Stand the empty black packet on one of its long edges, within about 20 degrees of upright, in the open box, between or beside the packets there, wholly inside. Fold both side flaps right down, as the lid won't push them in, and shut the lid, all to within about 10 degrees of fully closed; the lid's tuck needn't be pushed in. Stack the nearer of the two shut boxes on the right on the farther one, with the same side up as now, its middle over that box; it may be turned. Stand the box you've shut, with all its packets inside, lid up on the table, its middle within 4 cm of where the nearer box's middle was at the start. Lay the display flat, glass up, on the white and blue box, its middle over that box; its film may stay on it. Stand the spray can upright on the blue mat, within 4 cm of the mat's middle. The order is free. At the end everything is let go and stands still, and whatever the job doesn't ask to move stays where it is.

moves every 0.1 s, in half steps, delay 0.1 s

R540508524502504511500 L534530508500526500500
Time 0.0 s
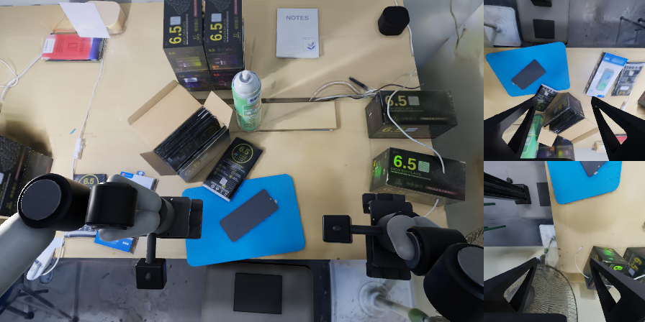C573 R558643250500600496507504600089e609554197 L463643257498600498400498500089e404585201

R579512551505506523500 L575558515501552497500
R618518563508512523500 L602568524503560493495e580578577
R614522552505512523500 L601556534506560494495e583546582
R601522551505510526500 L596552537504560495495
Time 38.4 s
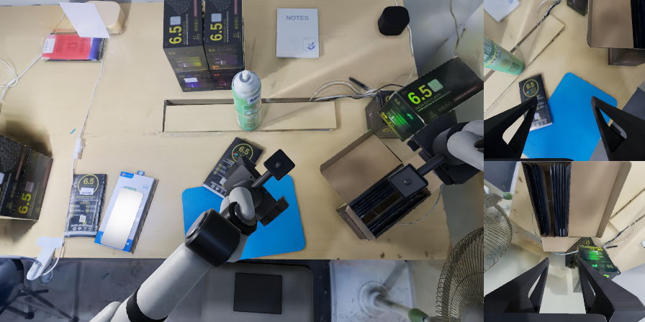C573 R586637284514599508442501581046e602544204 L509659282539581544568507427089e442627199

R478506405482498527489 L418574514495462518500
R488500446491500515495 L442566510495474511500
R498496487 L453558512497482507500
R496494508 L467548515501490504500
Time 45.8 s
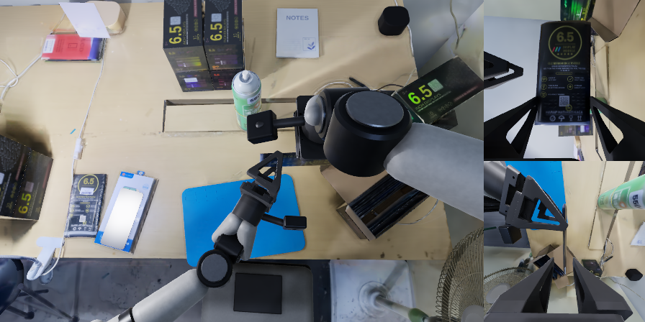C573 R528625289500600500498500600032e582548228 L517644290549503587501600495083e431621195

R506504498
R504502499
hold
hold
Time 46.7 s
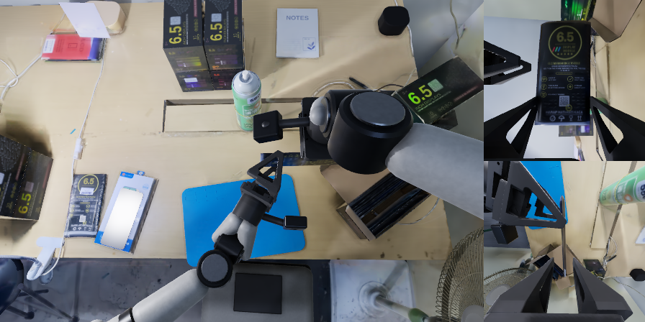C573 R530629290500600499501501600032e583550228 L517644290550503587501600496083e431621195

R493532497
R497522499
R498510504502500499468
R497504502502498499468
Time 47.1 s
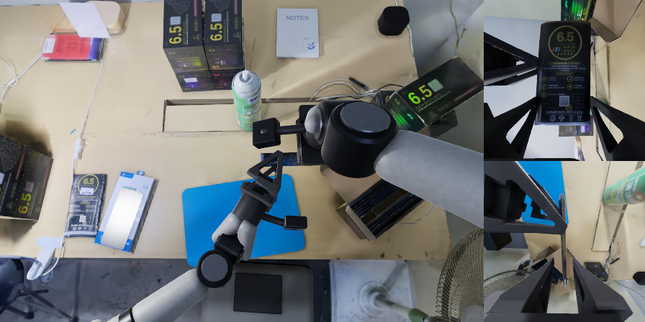C573 R530634289500600498500502600024e582553229 L517643290550503587501600496083e431621195

R496500501502498499483
R496500501502498499494
R497500502502498499494
R497500502502498499494
hold
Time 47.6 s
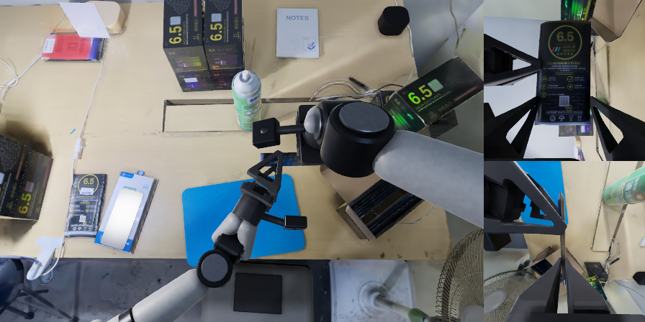C573 R530635290500600499500501600007e582553230 L517644290549503587501600496083e431621195

hold
hold
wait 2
L502500499501500497514
L502500499500500500508
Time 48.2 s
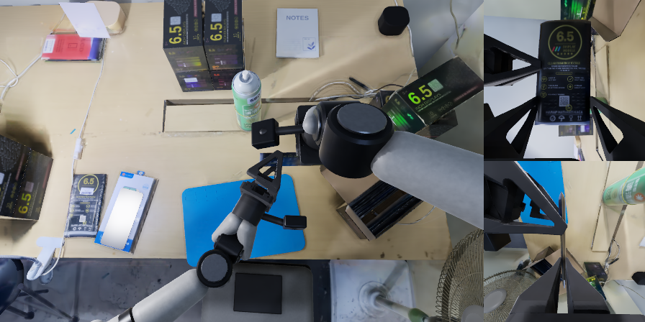C573 R530635290501600499500501600007e582553230 L516644290549503587501600495083e431621195

L502500499500500500506
hold
R504500499
R504500499
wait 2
L488500479
L475498459
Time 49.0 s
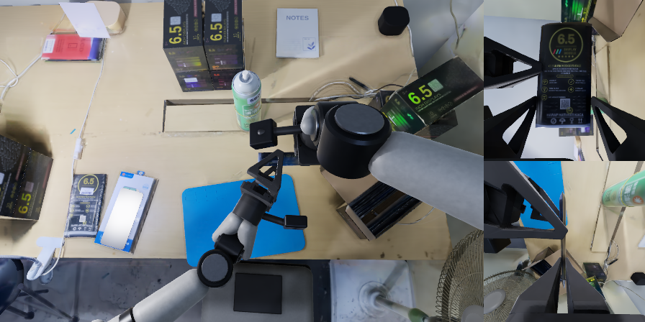C573 R529635290501600499499501600007e582553230 L516643290549503587501600496089e430621194

L463500448502502506500
L458502451502504513500e454476456
R543500486500488500494 L437506463501508538500e435448471
R585502473500474500494 L425512470501512557500
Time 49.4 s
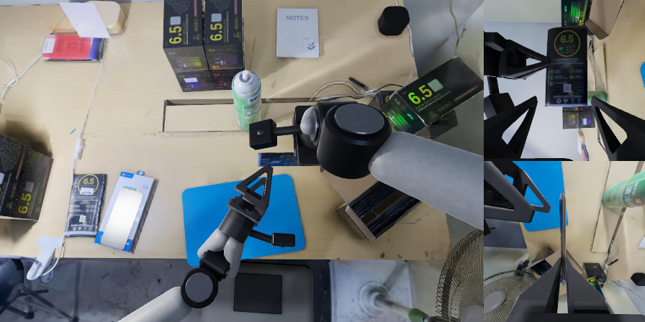C573 R529635289500600499496501600007e583553228 L509642281551505586494600497089e422615190

R620500468500472500494 L425508492504514567500
R623494472502472499494 L432498514506514568500
R613494468502470499494 L459486539507514565500
R610496463499468498494 L483486554506514563500
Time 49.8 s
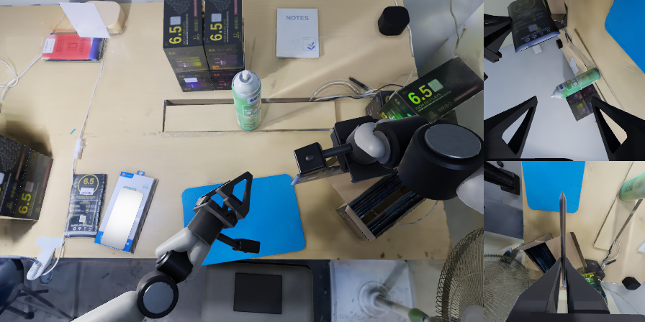C573 R549636283499600500474500597007e595547216 L496643281551527582451587502089e409599192

R613496464499470498494 L498482569506514560500
R614496466499470498494 L502480575505514559500e510464563
R607502470502472499494 L501480581505512559500e515466567
R598508471502476499494 L504474582507512558500
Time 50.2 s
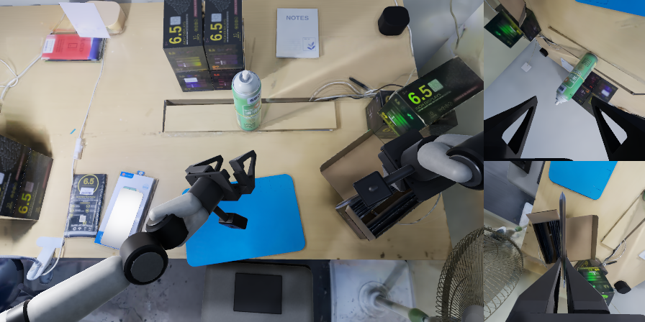C573 R570635276499600499452500587007e602543203 L495641293544546577420558511089e409590202

R567524478500482500494 L505474580509512557500
R542538484500490500494 L504478579507514558500
R516550492 L504478582507514558500
R501556494 L506474582507512558500
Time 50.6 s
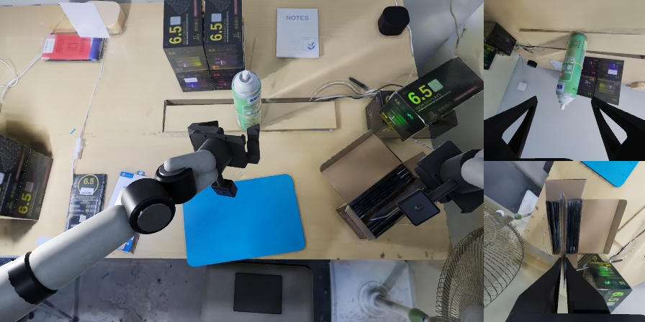C573 R583639273500600501443499582007e605543198 L495637309530558576404520522089e415586215

R495538496 L508482548505506533500
R493516497 L510488515501502509500
L499506498
R498498504 L496508498
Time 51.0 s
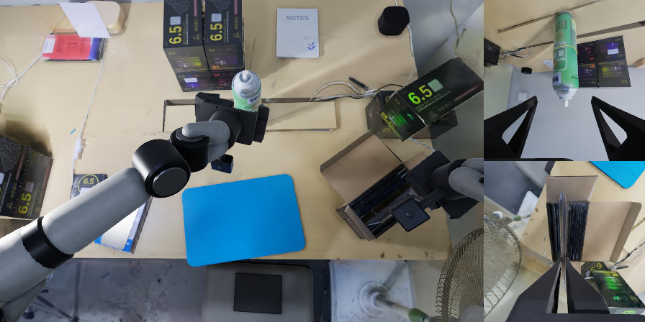C573 R583646271499600499442500582007e605546200 L496633318521560577403501526089e420584223

R498498504 L498506497
L498506497
L499506498
hold
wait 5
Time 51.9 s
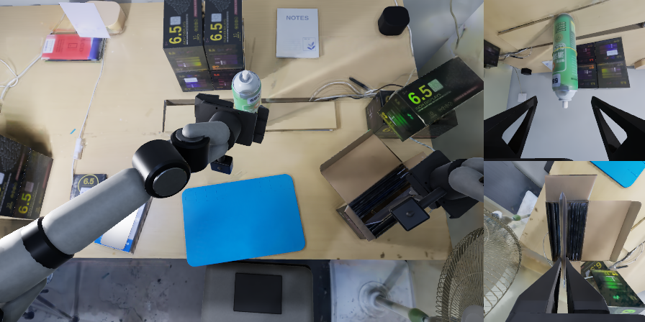C573 R583646272500600500443500582007e605546200 L496634317521561577403500526089e420584223

hold
R499500498499498498494
R498500497
R495502496
R498504494
R501508494
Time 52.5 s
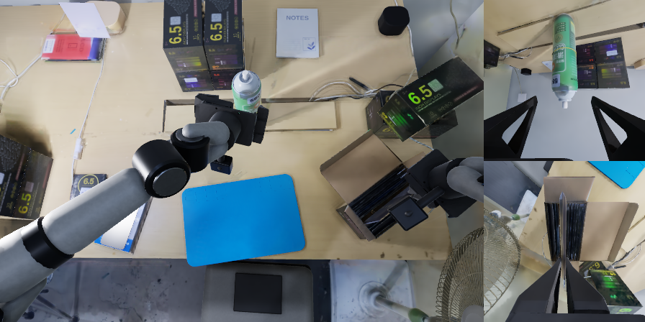C573 R582646272500600500442500581007e605546200 L496634317521561577403500526089e420584223

R501512494
R501518494
R501520494
R503524493
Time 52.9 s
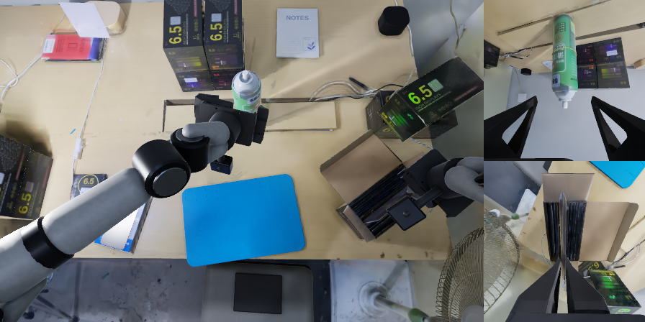C573 R582646272500600501441499581007e605546201 L496634317521561577403500526089e420584223

R501528490
R498532489
R500536486494500502494
R503540483493500500494
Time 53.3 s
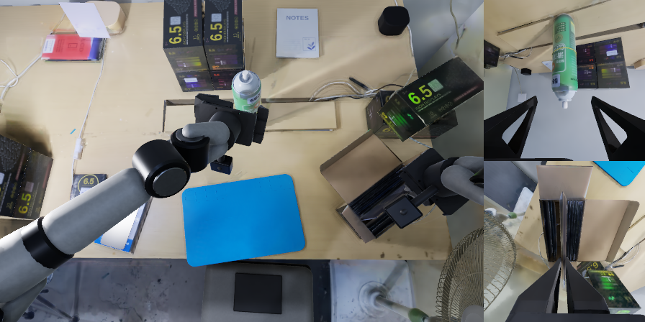C573 R582648274500600502441498581007e605547202 L496634317521561577403500526089e420584223

R500500500500500500494
R500500500
R498508497
R502506496
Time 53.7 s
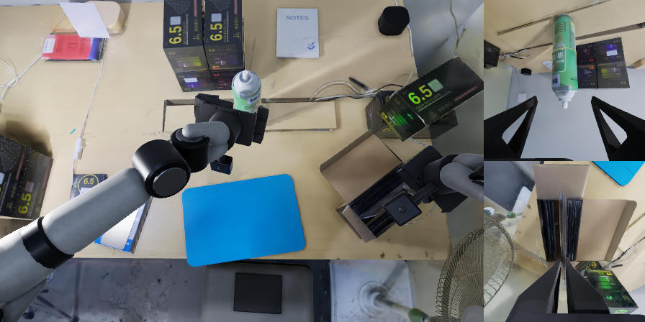C573 R582648275500600503441498581007e605547202 L496634317521561577403500526089e420584223

R503496493
R503490491
R506490487496502501494
R504490485494502499494
R508496480493502500494
R506498479493502500494
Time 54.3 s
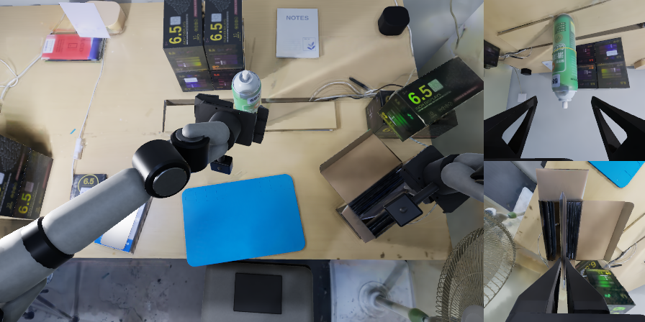C573 R581646274500600502441498580007e605547202 L496634317521561577403500526089e420584223

R507502481493502500494
R504504485
R505508489
R505510489
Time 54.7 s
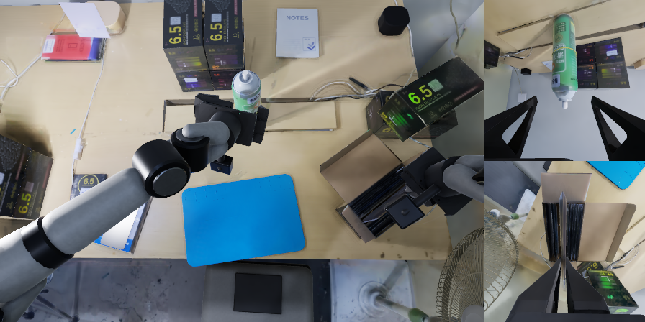C573 R581646273500600501441500581007e605546201 L496634317521561577403500526089e420584223

R505510489
R503506491
R505506489
R503506491
R503506491
R503506491
R503506493
R501504494
R499502496
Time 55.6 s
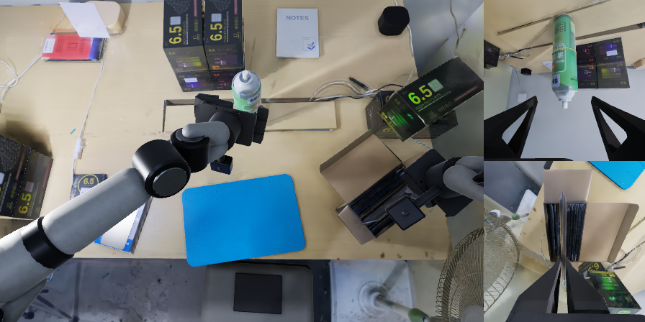C573 R582646272500600500441500581007e605546201 L496634317521561577403500526089e420584223

hold
hold
hold
hold
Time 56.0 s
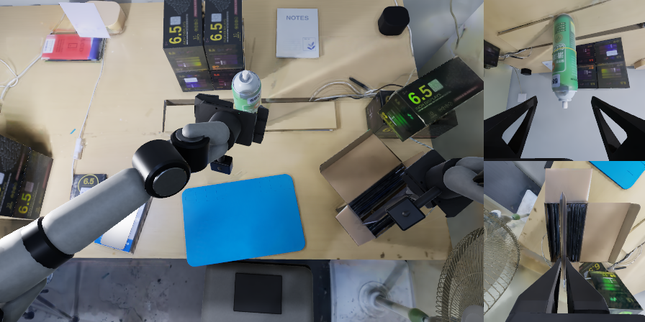C573 R582647272500600499441501581007e605546201 L496634317521561577403500526089e420584223

hold
R503500498
R506500498
R508500497502502499494
R506498498
R506498501
R502498503
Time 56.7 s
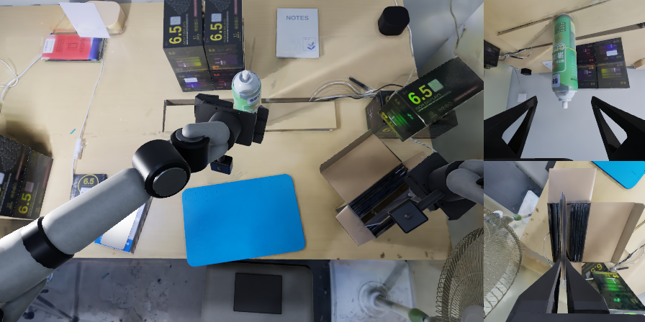C573 R583647271500600499442501581007e605546200 L496634317521561577403500526089e420584223

R501498504
R502498506
R502498506
R501498504
R501498504
R501498504
hold
R502500506499500503494
R503502508
R506502508499500506494
R498500508497498507494
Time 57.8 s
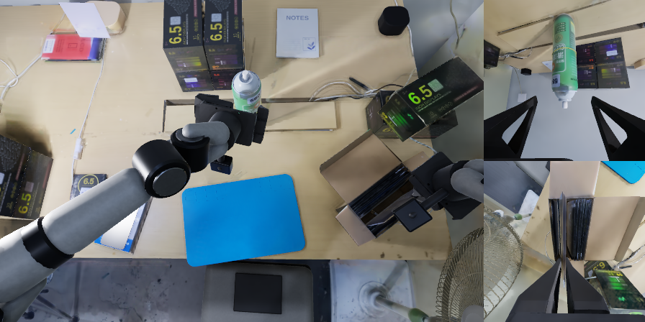C573 R585647271500600499443501582007e605546200 L496634317521561577403500526089e420584223

R498504508497498507494
R499506506
R501508502
R498510501
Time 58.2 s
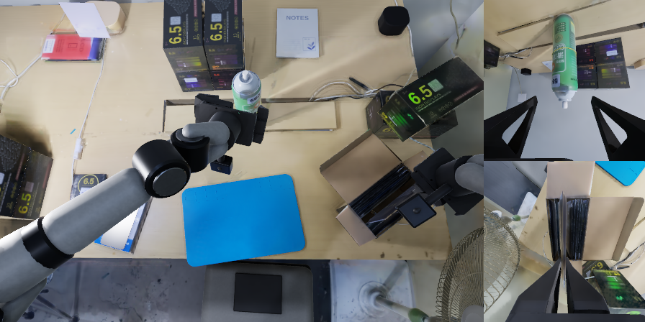C573 R586647273497600498442500582007e605547201 L496634317521561577403500526089e420584223

R499512498
R498514497500500500494
R497516495
R498518494501500497494
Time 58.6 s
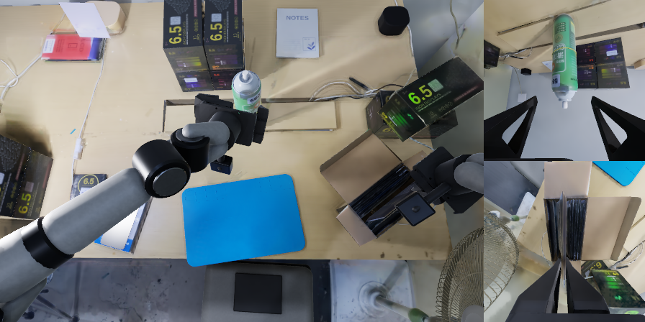C573 R585647274497600499442499582007e605548202 L496634317521561577403500526089e420584223

R500518493
R500500500500500500494
R500500500
hold
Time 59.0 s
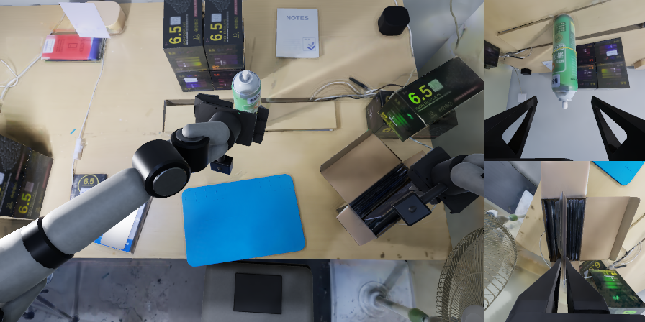C573 R584648274497600500442498582007e605548202 L496634317521561577403500526089e420584223

hold
R502498499499498498494
R499494498498496494494
R499492498
R500496493
R500496493499498496494
R502494496
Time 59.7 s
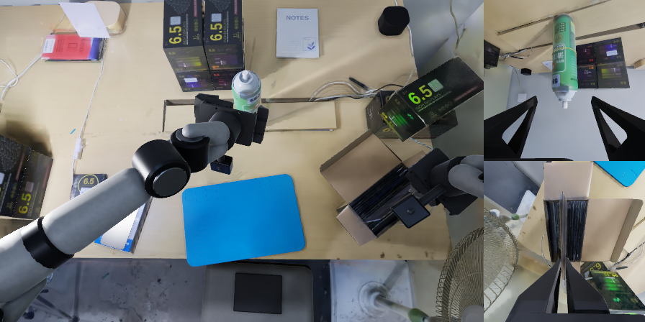C573 R584648273499600499441500581007e605547202 L496634317521561577403500526089e420584223

R502494496
R503496491
R504496488501498497494
R504498488
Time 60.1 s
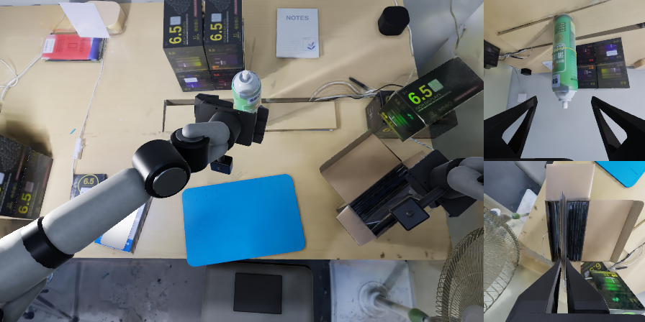C573 R584647272500600500441501580007e605547201 L496634317521561577403500526089e420584223

R502498492502500496494
R502498492
R500502493
R501502494503498498494
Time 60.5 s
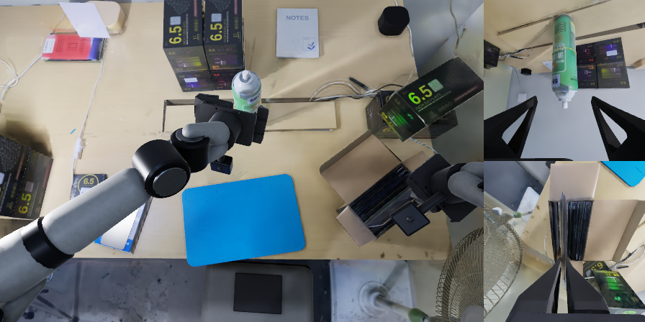C573 R584647270502600501441501581007e605546199 L496634317521561577403500526089e420584223

R499504496
R499506496502500496494
R501506497
R499506496
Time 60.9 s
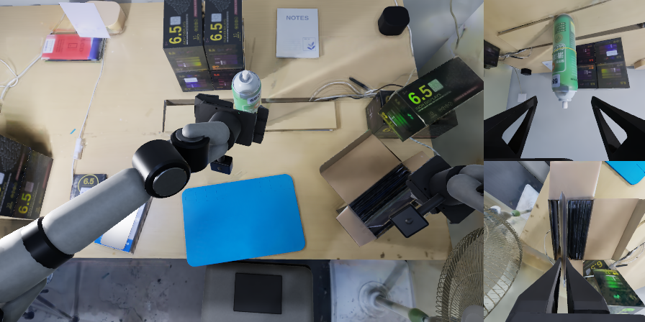C573 R584647270504600503441500581007e605545199 L496634317521561577403500526089e420584223

R499504496
R499504496
R498504497
R499504496
R499504496
R498504497
R498500494501498497494
R499496491504498495494
R499496491
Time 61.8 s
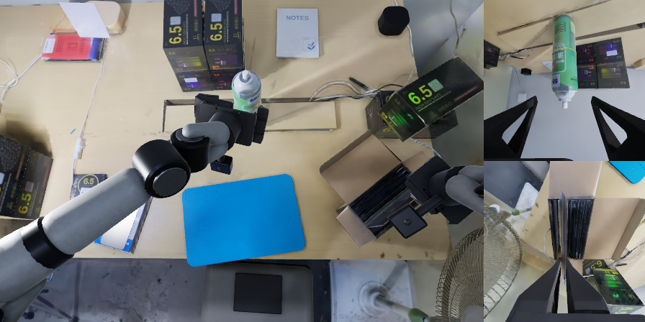C573 R584647270505600504440500580007e605545198 L496634317521561577403500526089e420584223

R502496492501500494494
R502494492503500493494
R502496492501498494494
R506496494501500494494
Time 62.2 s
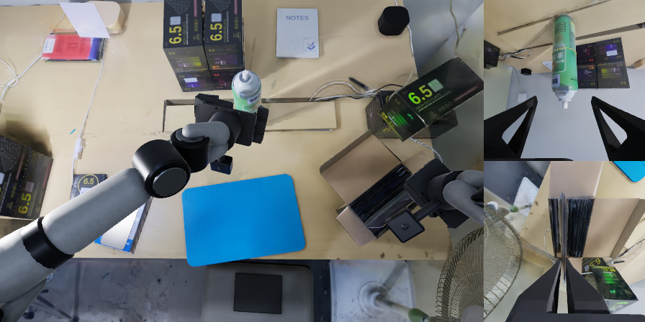C573 R584646269509599507440499580007e605544197 L496634317521561577403500526089e420584223

R507496493501500494494
R510498493503500493494
R513500494503500493494
R506500498
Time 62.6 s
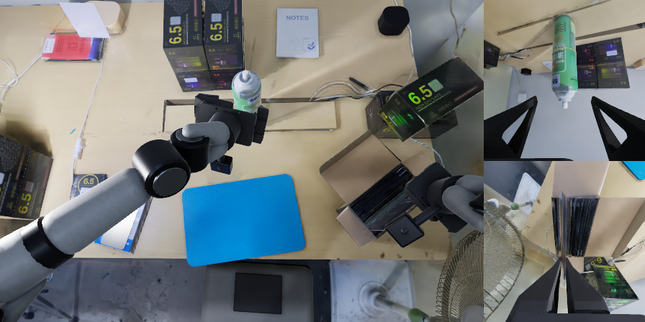C573 R585646267512599508439501580007e605543196 L496634317521561577403500526089e420584223

R503498505
R502500506
R502504506
R499506503
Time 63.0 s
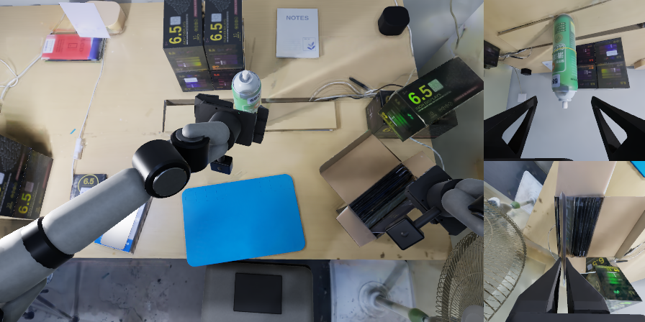C573 R585647267513599508440501580007e605543195 L496634317521561577403500526089e420584223

R499506503503502498494
R498502504
R494500502
R491498501
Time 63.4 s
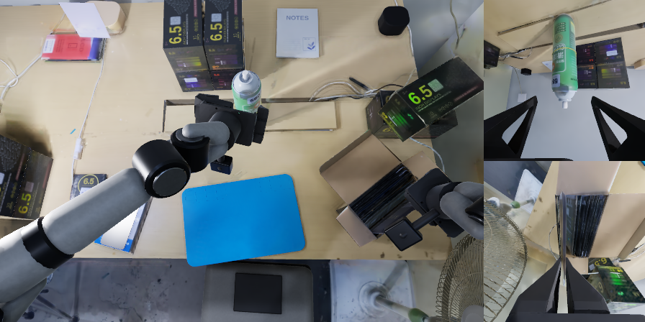C573 R586648266515598509441501581007e606544195 L496634317521561577403500526089e420584223

R490498499
R493498500
R493498500499498503494
R494500502498498504494
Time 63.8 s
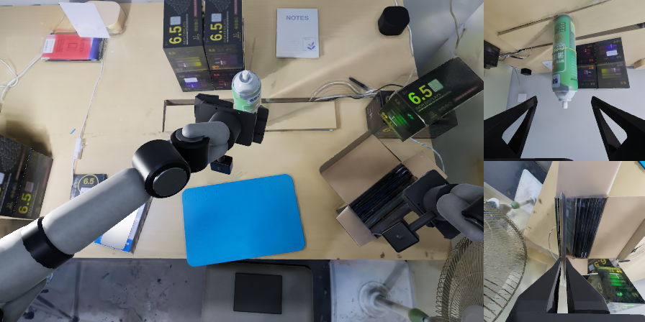C573 R585649266515598509441501581007e606544195 L496634317521561577403500526089e420584223

R495504503497498507494
R497506502496500508494
R497506502496500508494
R493504504496498508494
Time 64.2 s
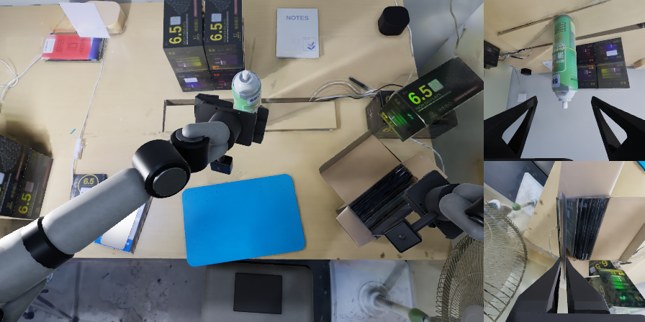C573 R586650266513599507441501580007e606544196 L496634317521561577403500526089e420584223

R494506506496500508494
R493506504494500509494
R493506504496498508494
R493506504496498508494
